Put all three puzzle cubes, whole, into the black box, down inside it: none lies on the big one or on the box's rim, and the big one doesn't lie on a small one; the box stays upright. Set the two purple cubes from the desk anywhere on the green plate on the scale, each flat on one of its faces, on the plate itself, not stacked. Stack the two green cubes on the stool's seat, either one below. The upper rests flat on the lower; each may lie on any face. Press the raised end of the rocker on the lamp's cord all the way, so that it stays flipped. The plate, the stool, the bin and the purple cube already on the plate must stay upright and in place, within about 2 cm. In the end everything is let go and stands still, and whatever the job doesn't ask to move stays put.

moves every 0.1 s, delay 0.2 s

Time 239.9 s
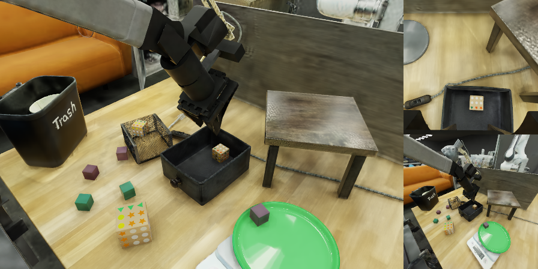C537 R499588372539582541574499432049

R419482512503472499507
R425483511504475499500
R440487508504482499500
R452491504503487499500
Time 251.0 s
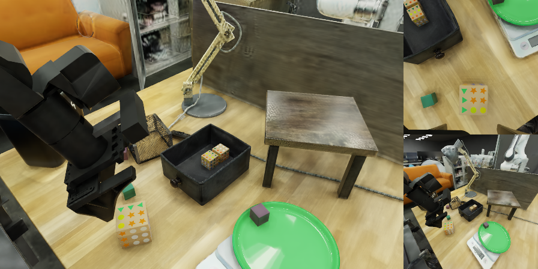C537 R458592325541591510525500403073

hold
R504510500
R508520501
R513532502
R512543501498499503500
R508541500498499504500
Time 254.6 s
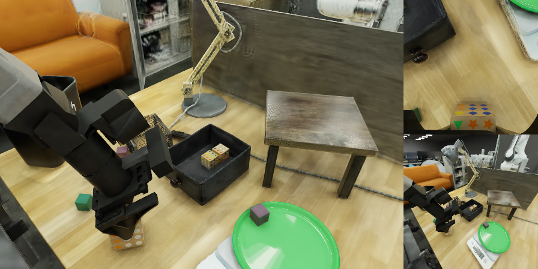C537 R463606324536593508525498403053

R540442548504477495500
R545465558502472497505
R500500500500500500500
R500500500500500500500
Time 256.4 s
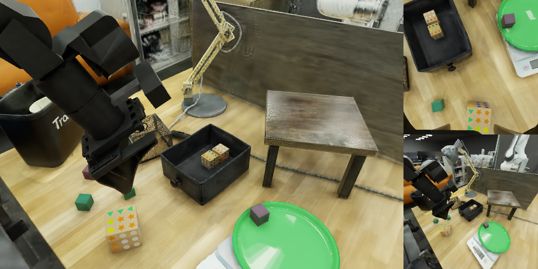C537 R463582328541590514534500406068

R478504487500505500500
R486504492500503500500
R491504496
R491504496
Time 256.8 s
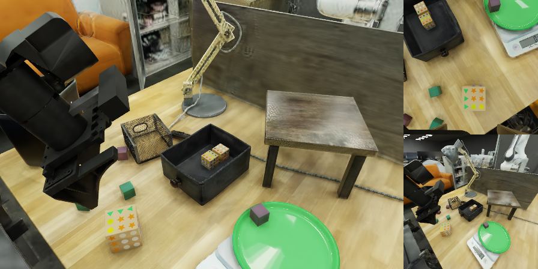C537 R455581323543590512526501403073

R491504496
R491504496
R494503498
R497502499
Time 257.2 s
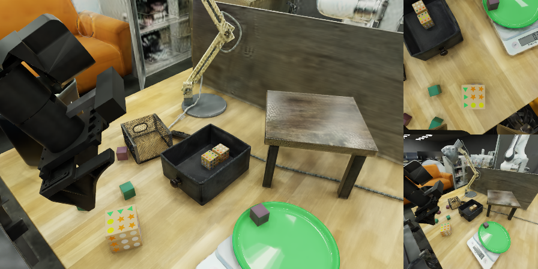C537 R454582323543590512525501403073

hold
hold
hold
hold
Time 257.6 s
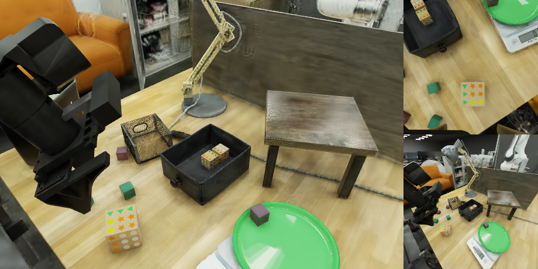C537 R452582322542590511525501403073

R503510501
R506520501499499500500
R509538500498498502500
R511553498496498505500
R509555496496497506500
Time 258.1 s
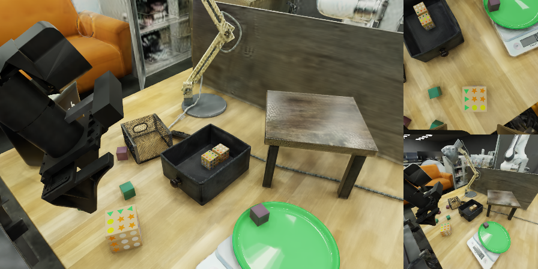C537 R455585324546588514525502403073

R509550496496498506500
R509538498498498505500
R507531499499498504500
R505523498499498504500
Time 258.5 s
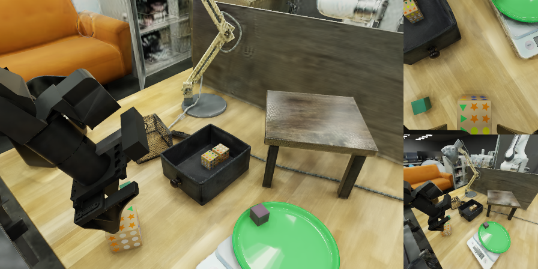C537 R459601324544589511526500403073

R504519498499498503500
R502514498500498503500
R501509498500498503500
R500507497500499503500
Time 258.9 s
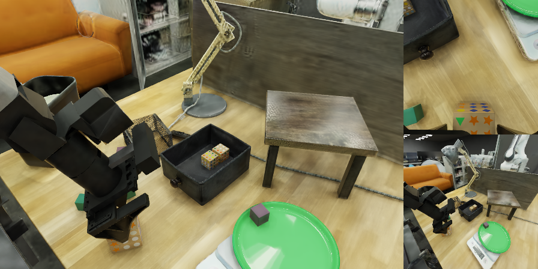C537 R461606325543589511526499403073

R499507498500499503500
R499507497500499503500
R499507498500499503500
R499505499
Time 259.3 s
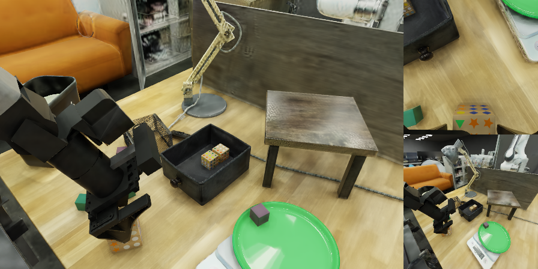C537 R462607325544589511526499404073

R500502500
hold
R502500501
R502500501
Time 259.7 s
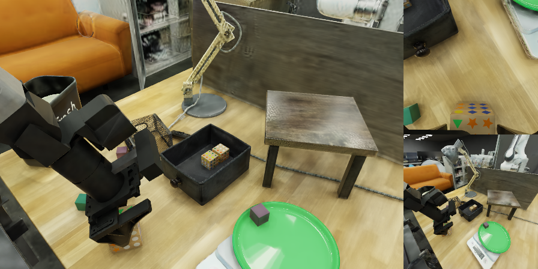C537 R461609324541590511527500404073

hold
R502499501
R502498501
R502498501
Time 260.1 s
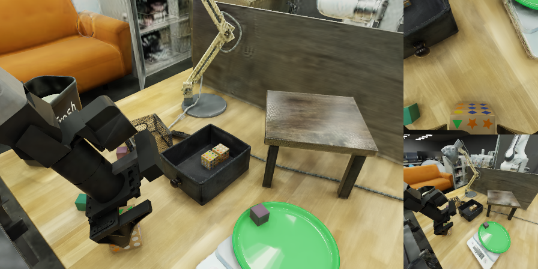C537 R461609324541591511527500404073

R502498501
R502499501
R502499501500500500466
R502499501500500500466
R502499501500500500479
R501499500500500500487
R500499500500500500487
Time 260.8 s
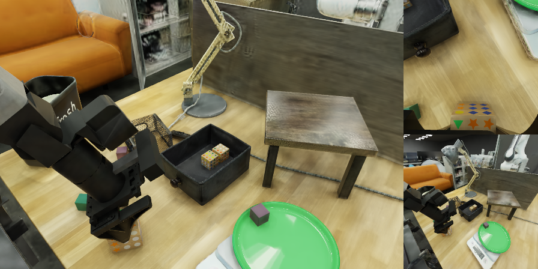C537 R461609324541590512528500404053

R500499500500500500487
R502484501501500499490
R503468502502499498490
R509449509503496496490
R518436517504492493490
R530438530504487493490
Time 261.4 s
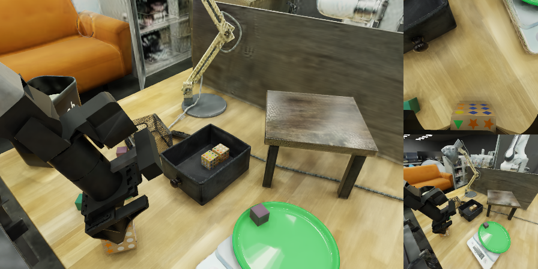C537 R459605323537592509528499404053

R535445539503483495490
R541461549502479497490
R542478556500476499490
R541494559499475501490
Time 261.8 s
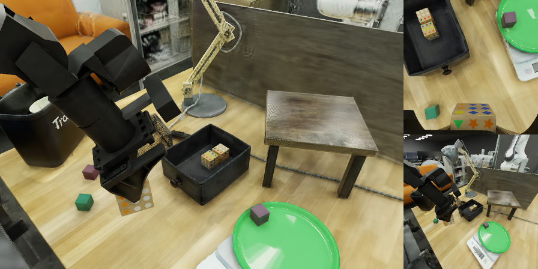C537 R470586331540590516537500407053

R541501560499475501490
R539506556500478500490
R535510552500481499490
R520517536500486500490
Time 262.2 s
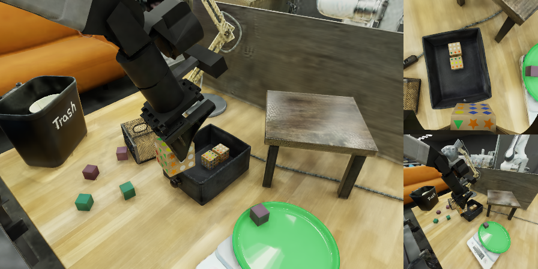C537 R485582346535591523555500416053

R509522524500490500490
R498526511500494501490
R496526508500496500490
R492524504500497500490
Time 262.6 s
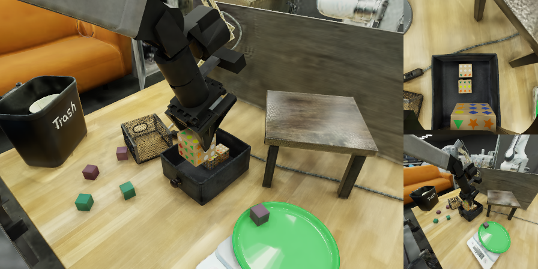C537 R496588358532591528567500425053

R487527499499497502490
R485523498498498504490
R487517499498498503490
R489512501498498503490
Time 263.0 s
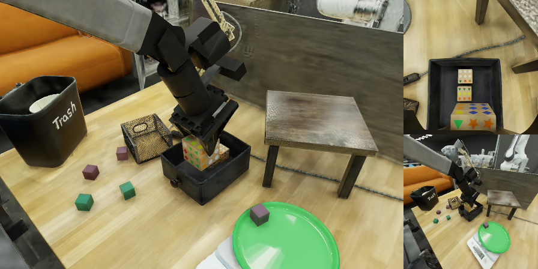C537 R497593360534589530568499426053

R489512500498498502490
R489511501498498502490
R489511500498498503490
R490509501498499502490
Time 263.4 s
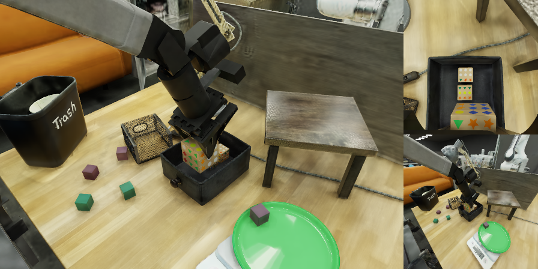C537 R497594359533589530568499427053

R493507501
R496505500
R500502499
hold
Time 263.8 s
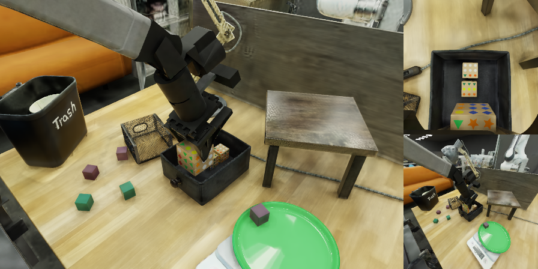C537 R494596360531591529569500428053

R502499499
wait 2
R501507500
R501515500
R499520499
R497523497
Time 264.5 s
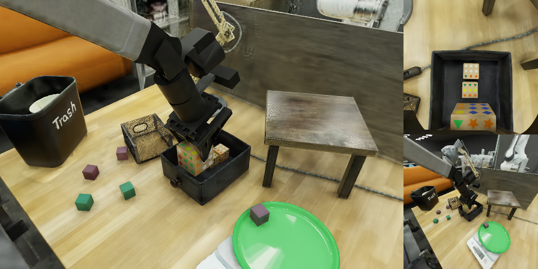C537 R494597360532590530569499428053

R497519498
R499513499
R499507499
R500503500
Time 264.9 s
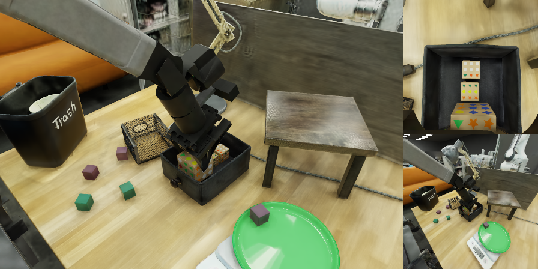C537 R494604360531590529569500428053

hold
hold
hold
R500500500500500500515
R500500500500500500515
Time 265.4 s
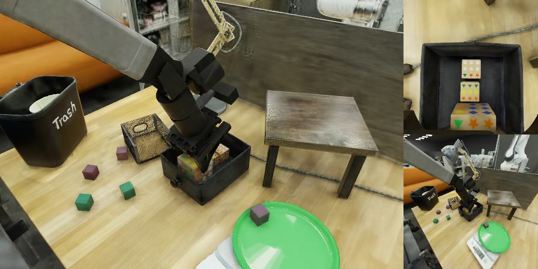C537 R494605360531590529569500428053

R500500500500500500513
hold
hold
hold
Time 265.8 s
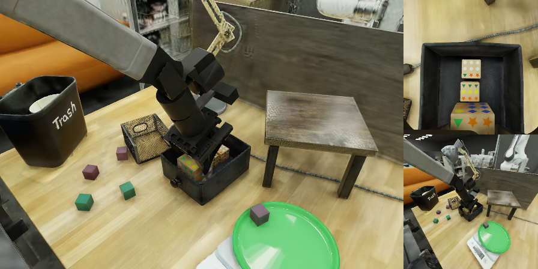C537 R494605360531590529569500428067

hold
R503481503501500499500
R506462505502500498500
R508451508503500498500
R515439514505500494500
R500446512506497493500
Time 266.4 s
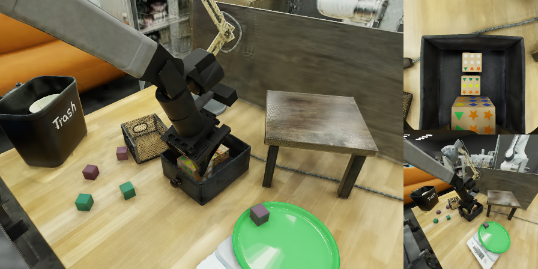C537 R492604358527593526569500428067

R482455508505495494500
R453469502505488495500
R433482498504482496500
R420490494503477497494
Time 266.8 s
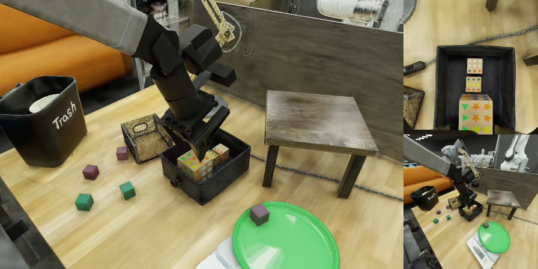C537 R490594360529591529571500429067

R419490494504473497494
R420490496506472497495
R421491497507471496500
R424496499507474497500
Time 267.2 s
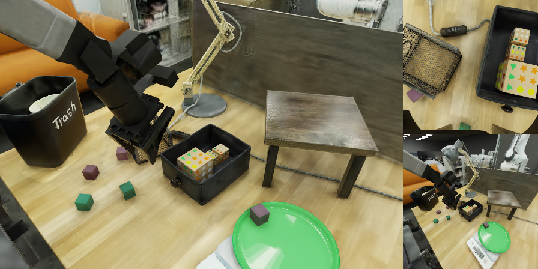C537 R463595356523591536585500447059

R427500498506476498500
R445503501505483499500
R460504504504488499500
R481500505504494499500
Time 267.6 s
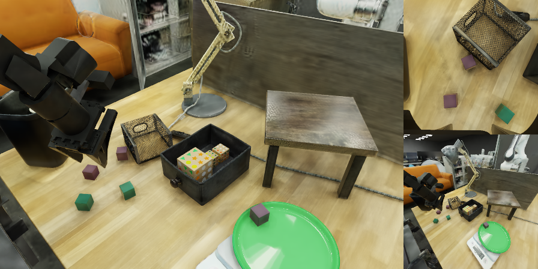C537 R438597355513589545596500471057

R491495504503498499500
R498492503504500499500
R499491504504500499500
R499491503503500499500
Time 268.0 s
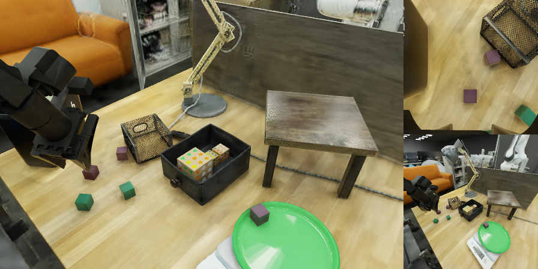C537 R430600355510588546598500479057

R499490503503500499500
R499492503
R499496501
hold
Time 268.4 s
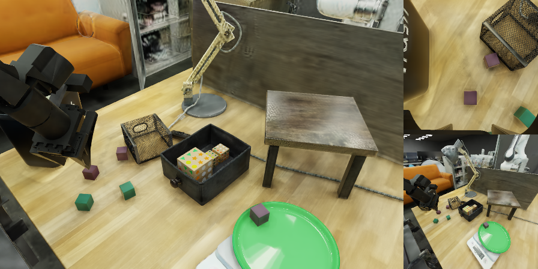C537 R431598356511587548598500479057

hold
hold
R501509504
R502519509
R503531515499499501500
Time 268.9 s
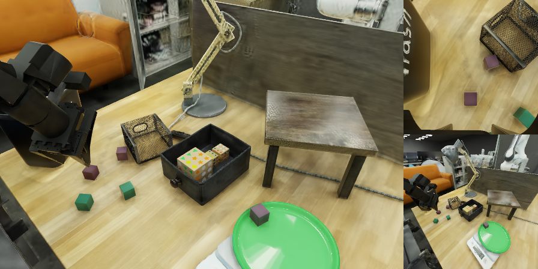C537 R430598356511586549598499479057

R502542514497499502500
R502538514497499502500
R503529515
R505519516
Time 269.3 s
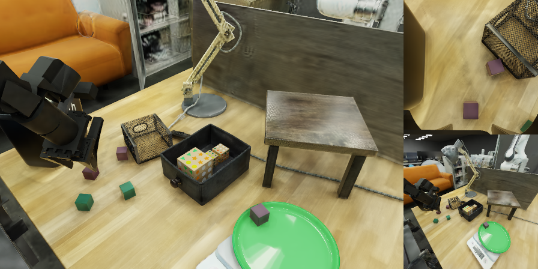C537 R431607360511586549598500480057

R506513518
R506508515
R505505511
R505503509
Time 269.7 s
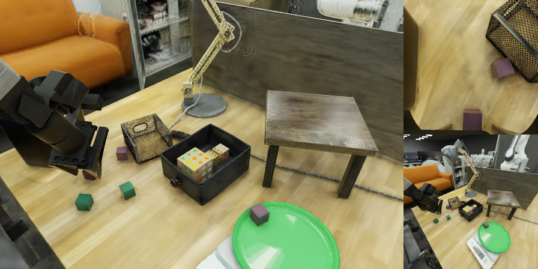C537 R431613362509587548598500480057

R505502509
R505503509
R505502509
R504502507
R502501504
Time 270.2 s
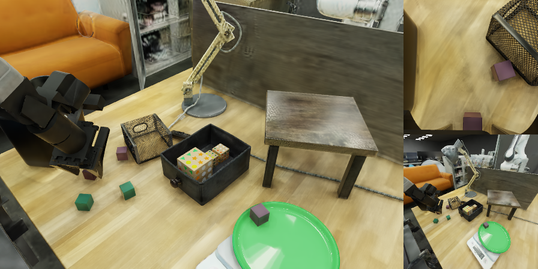C537 R431614364509587549598500480057

R501501502
hold
hold
hold
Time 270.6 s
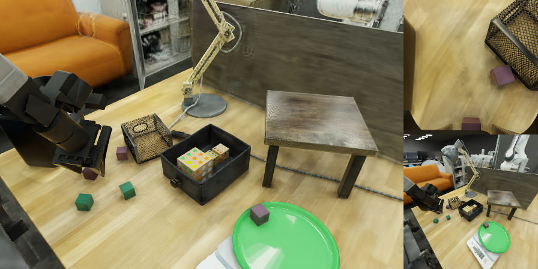C537 R432614365510587549598500480057

hold
R500500500500500499460
R500500500500500499460
R500501499499500500466
R500501498499500500487
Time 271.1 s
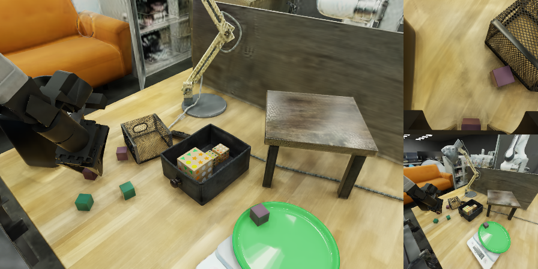C537 R432614365510586549598500480033

R500501499500500500488
R500501498499500500488
R500501498499500500488
R500485494501501499490
R500469491502501499490
R511454480502506498490
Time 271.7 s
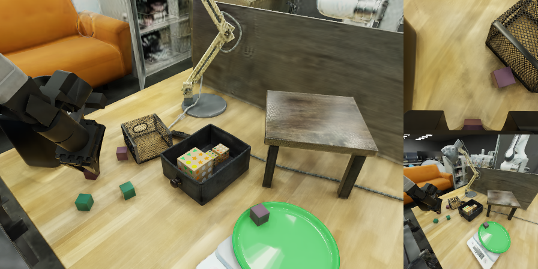C537 R432614365510586549598500480022

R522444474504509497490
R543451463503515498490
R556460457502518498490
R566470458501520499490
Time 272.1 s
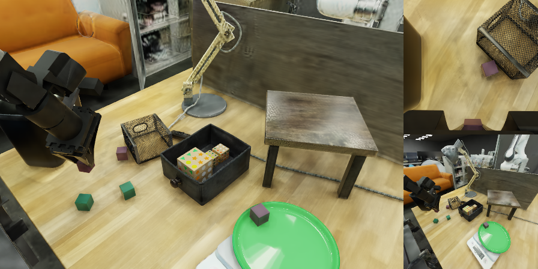C537 R435601359513587548597500474022

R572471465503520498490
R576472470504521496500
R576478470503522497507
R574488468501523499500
